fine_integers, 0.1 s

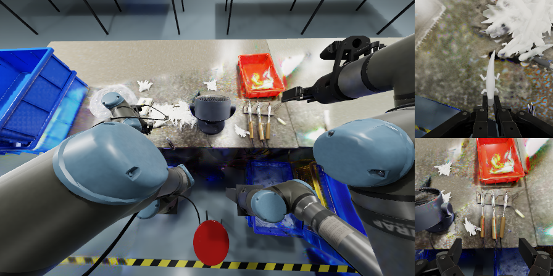R 369 -315 415, 46 -1 -89, 0 -100 1, 87. L 383 395 72, 0 0 -100, 35 -94 0, 12. Camera 77 -6 758, 37 2 -93, 2 -100 -1
36907,-31511,41475,30428,54,7424,8728,38265,39461,7170,30908,5594,-65,1221

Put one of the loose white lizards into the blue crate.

36907,-31511,41475,30428,54,7425,8728,32901,48216,7796,30136,8771,-100,0
